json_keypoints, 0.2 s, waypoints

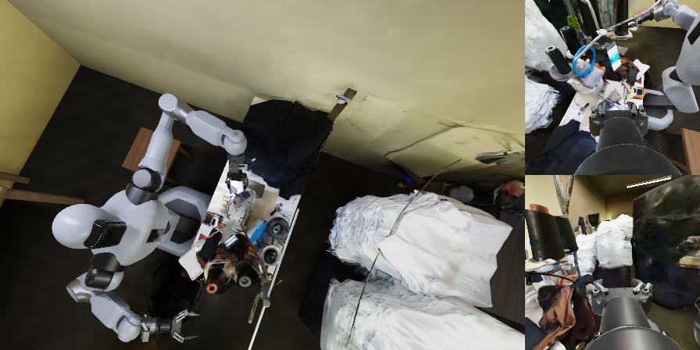R 413 -331 242, 92 26 -29, 26 -97 -2, 90. L 354 318 289, 15 -56 -82, -97 -25 0, 66. Camera 532 215 1549, -7 17 -98, 94 35 0
{"right": {"points": [302.3, -362.0, 276.6, 398.6, -278.4, 242.7, 427.2, -384.3, 240.3]}, "left": {"points": [336.0, 385.1, 387.1, 312.2, 307.0, 289.3, 395.4, 328.8, 289.3]}}

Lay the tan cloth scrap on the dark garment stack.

{"left": {"points": [338.5, 378.5, 376.9, 315.3, 300.7, 278.8, 397.7, 322.6, 279.1]}}
